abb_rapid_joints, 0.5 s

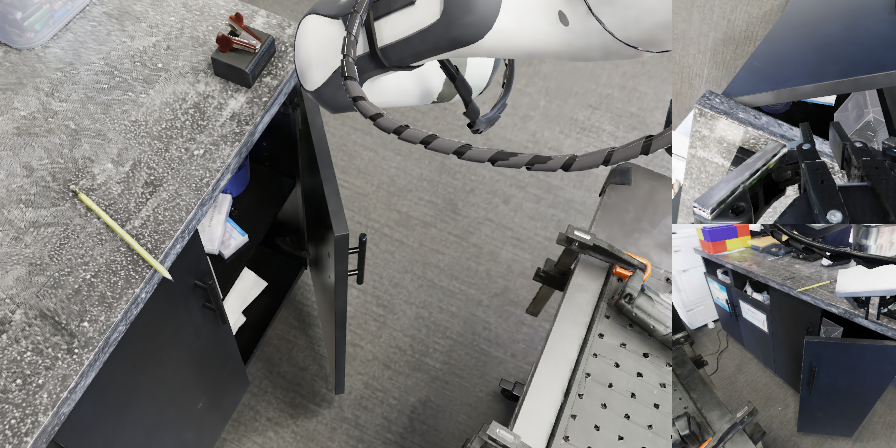R joints 10 44 -20 -105 48 165 -74, 704 -143 65, 36 -5 -93, -41 89 -21, 16. Camera 405 378 798, 24 -42 -88, -87 -49 0
MoveAbsJ [10.5,43.6,-20.2,-104.6,47.8,164.8,-74.0], vmax, fine, tool0;
g_MoveTo 16.0;

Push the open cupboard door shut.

MoveAbsJ [7.3,43.5,-13.4,-113.0,48.1,175.5,-86.4], vmax, fine, tool0;
g_MoveTo 7.9;
